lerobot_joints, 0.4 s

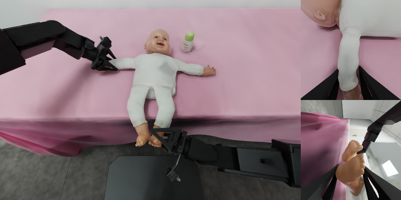R joints -21 43 88 -111 69 -20 14, 320 8 14, 38 92 2, -4 0 100, 56. L joints 71 -40 -88 61 37 -57 2, 631 180 23, 11 -71 -69, -99 -2 -14, 42. Torso joints 117. Base. Camera 216 26 423, 50 -1 -87, 0 -100 0
{"right_j1.pos": -20.8, "right_j2.pos": 42.9, "right_j3.pos": 88.5, "right_j4.pos": -111.1, "right_j5.pos": 69.1, "right_j6.pos": -20.3, "right_j7.pos": 13.9, "right_grip.pos": 56, "left_j1.pos": 70.8, "left_j2.pos": -40.1, "left_j3.pos": -88.1, "left_j4.pos": 61.1, "left_j5.pos": 36.7, "left_j6.pos": -56.9, "left_j7.pos": 2.5, "left_grip.pos": 42, "t1.pos": 116.9, "forward.pos": 0.0, "left.pos": 0.0, "turn_left.pos": 0.0}

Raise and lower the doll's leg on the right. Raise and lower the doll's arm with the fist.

{"right_j1.pos": -20.7, "right_j2.pos": 43.3, "right_j3.pos": 88.3, "right_j4.pos": -110.9, "right_j5.pos": 69.3, "right_j6.pos": -22.6, "right_j7.pos": 13.5, "right_grip.pos": 98, "left_j1.pos": 71.3, "left_j2.pos": -41.0, "left_j3.pos": -88.1, "left_j4.pos": 62.6, "left_j5.pos": 39.1, "left_j6.pos": -58.7, "left_j7.pos": -0.1, "left_grip.pos": 88, "t1.pos": 116.9, "forward.pos": 0.0, "left.pos": 0.0, "turn_left.pos": 0.0}
